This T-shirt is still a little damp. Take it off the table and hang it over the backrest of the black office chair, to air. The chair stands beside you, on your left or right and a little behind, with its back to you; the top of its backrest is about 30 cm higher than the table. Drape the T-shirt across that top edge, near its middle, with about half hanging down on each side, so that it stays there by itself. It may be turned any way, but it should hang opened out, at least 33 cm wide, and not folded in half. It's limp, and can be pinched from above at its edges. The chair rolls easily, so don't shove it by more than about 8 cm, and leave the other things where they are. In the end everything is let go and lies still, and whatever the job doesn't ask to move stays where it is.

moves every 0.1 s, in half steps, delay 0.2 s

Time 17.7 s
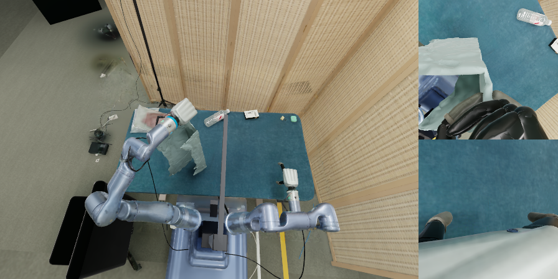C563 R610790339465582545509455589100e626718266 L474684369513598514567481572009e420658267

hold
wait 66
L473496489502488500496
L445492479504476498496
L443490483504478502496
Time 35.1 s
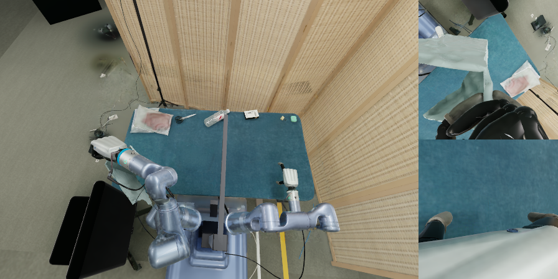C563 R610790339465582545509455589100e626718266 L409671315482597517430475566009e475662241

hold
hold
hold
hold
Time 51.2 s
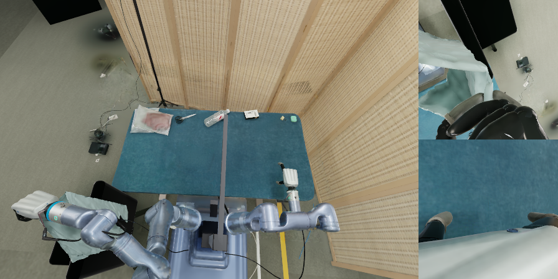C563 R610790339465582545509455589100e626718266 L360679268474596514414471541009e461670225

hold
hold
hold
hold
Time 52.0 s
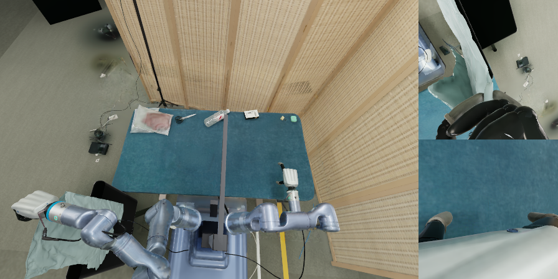C563 R610790339465582545509455589100e626718266 L360679268474596514414471541009e461670226

L495498522490496504496
L495498524484496505496
L495500518486496505496
L497500514490496504496
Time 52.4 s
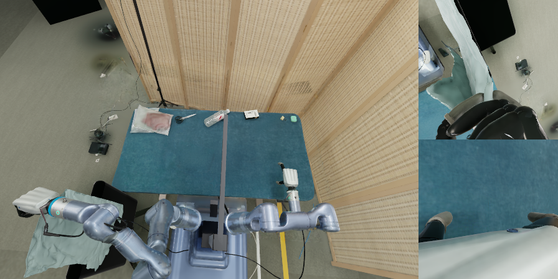C563 R610790339465582545509455589100e626718266 L360678271472595510413470540009e462668228

L498500508494498502496
L498498508492498502496
L496498510492498504496
L497498514490498504496
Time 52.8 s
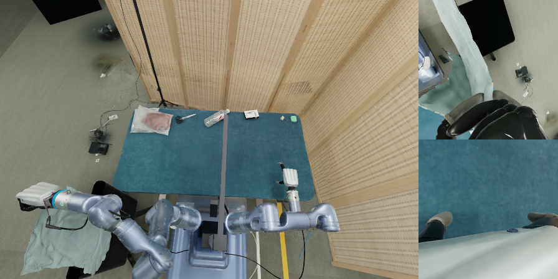C563 R610790339465582545509455589100e626718266 L359678274469595504413471540009e463664233

L498498510492498502496
L498500506
hold
hold
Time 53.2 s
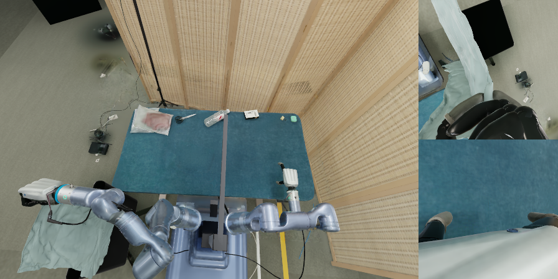C563 R610790339465582545509455589100e626718266 L359678276468595499413471540009e464662236

hold
hold
hold
hold
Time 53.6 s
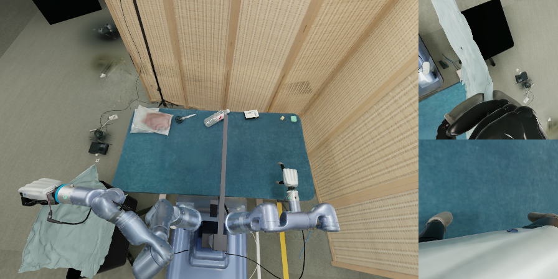C563 R610790339465582545509455589100e626718266 L358678276468595499413471540009e464661236

hold
hold
hold
hold
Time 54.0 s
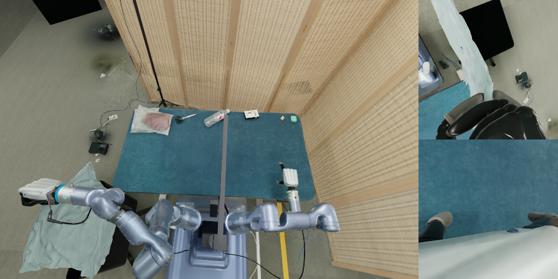C563 R610790339465582545509455589100e626718266 L358678276468595499413471540009e464661236

hold
L474504495502496502496
L448508490504490502496
L435514487504486500496
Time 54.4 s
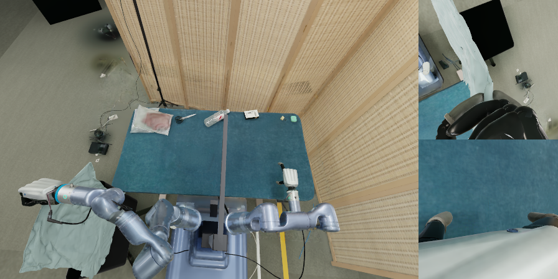C563 R610790339465582545509455589100e626718266 L357678276467594499413470540009e463661237

L431512487504484502496
L429516487504482502496
L429520487504480502496
L457514490500488500496
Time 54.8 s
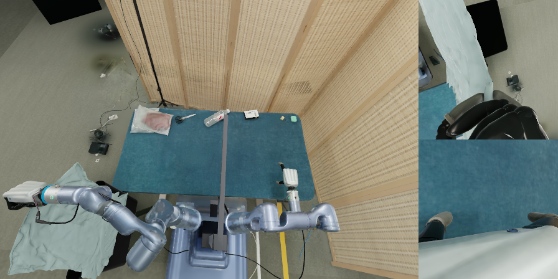C563 R610790339465582545509455589100e626718266 L343681274466594501410467527009e457655246

L459518490498490502496
L444522491504488504496
L454524492498492502496
L454524494500494504496
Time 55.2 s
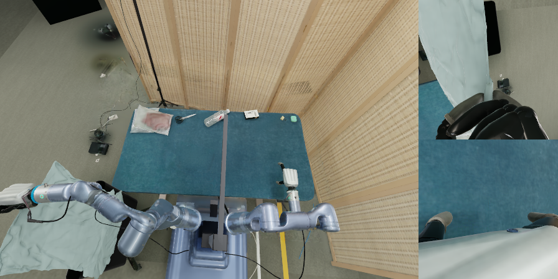C563 R610790339465582545509455589100e626718266 L334684273464593502408465518009e451651254

L444530493502494506496
L452528492500494502496
L452530496498496502496
L444536497504494506496
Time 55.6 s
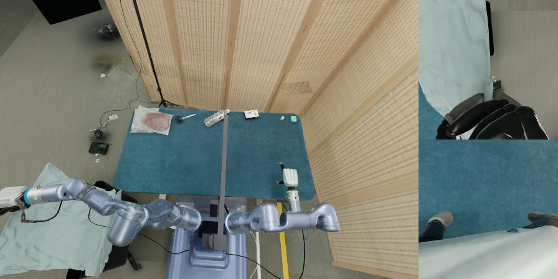C563 R610790339465582545509455589100e626718266 L324690272462592502408462513009e441651261

L454534496
L458536496498496502496
L452542496502496504496
L460542496
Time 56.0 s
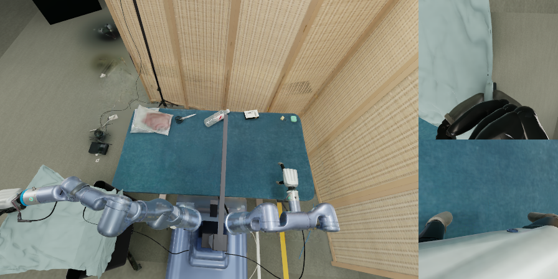C563 R610790339465582545509455589100e626718266 L314697271459591503409459508009e432652267

L462544498
L460550498498500498496
L468546495496500496496
L470548493
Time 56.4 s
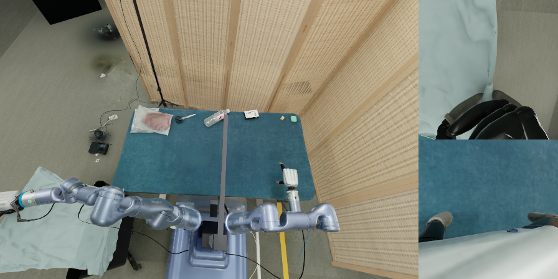C563 R610790339465582545509455589100e626718266 L305706271458591505410458506009e423656274

L466554494498500498496
L472550491494500496496
L474550491496500496496
L470556493
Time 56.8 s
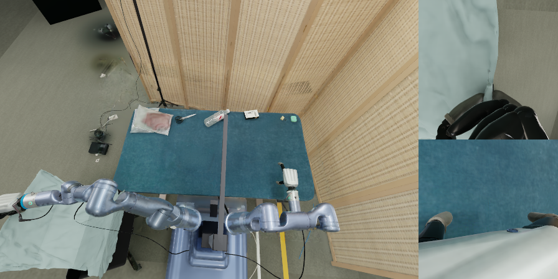C563 R610790339465582545509455589100e626718266 L298718271461592504408461508009e414663281

L476552495496500496496
L480552495496500494496
L478558497500502494496
L484556495498502494496
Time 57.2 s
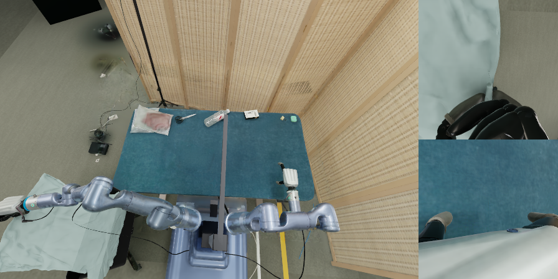C563 R610790339465582545509455589100e626718266 L293728271463593503408463508009e407669284

L492556494496500492496
L494560498500500492496
L498556498500500492496
L506558496498500490496
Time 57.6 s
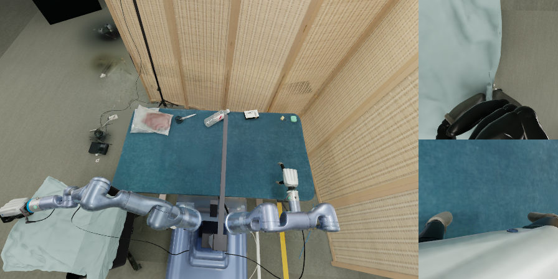C563 R610790339465582545509455589100e626718266 L291741271468595503406468509009e402676285

L508562498500502490496
L508556500500502490496
L512554497497500488496
L514558499497500486496
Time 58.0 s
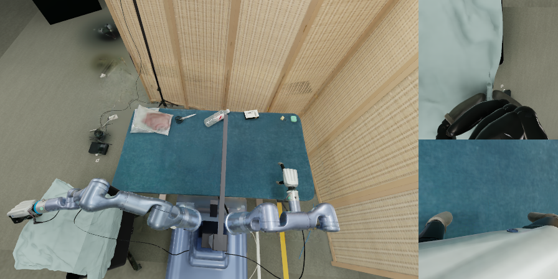C563 R610790339465582545509455589100e626718266 L292753270476597503404476510009e399681286

L522568499499500484496
L524568499499500484496
L514540497500498490496
L514536499500498492496
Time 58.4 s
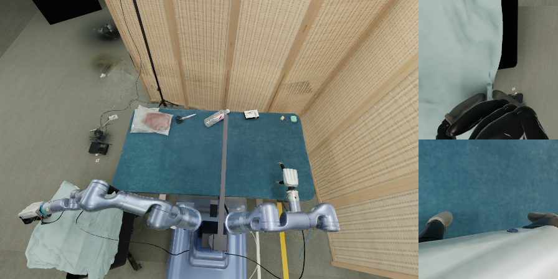C563 R610790339465582545509455589100e626718266 L296766270486599501402486511009e396684286

L514534499500500492496
L516540501500500490496
L510524500
L506518500500500496496
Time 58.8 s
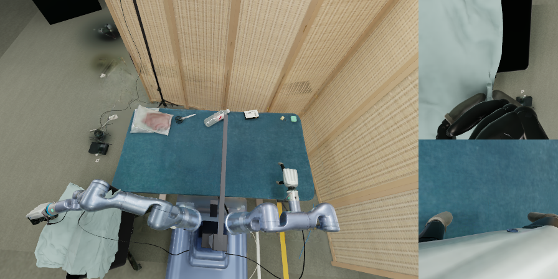C563 R610790339465582545509455589100e626718266 L299772270491600501401491511009e395687286

L508518500
L508522500500500496496
L508518500
L506514500500500496496
